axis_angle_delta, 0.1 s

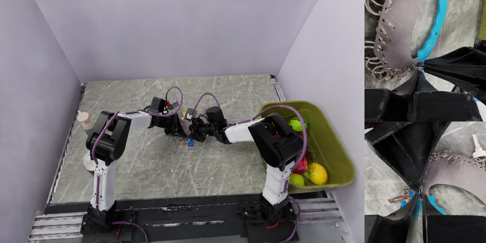R 357 -33 37, 35 76 -54, 91 -42 -1, 5. L 365 -5 35, 9 -78 -62, -20 -62 76, 2. Camera -141 19 881, 57 -2 -82, -6 -100 -2

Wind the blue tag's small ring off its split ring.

right position: -0.5 0.1 -0.7; rotation: -0.29 0.73 0.61 1.2; gripper: 0.4
left position: -0.3 0.1 -0.6; rotation: -0.03 0.94 -0.35 1.5; gripper: 0.0
